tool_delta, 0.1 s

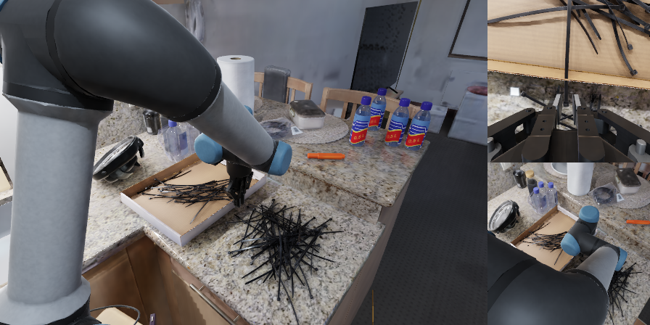R -14 559 702, -1 100 -1, 55 1 84, 15. Camera 619, 0 51 86, 100 0 0

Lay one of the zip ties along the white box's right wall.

R498499505500500502501
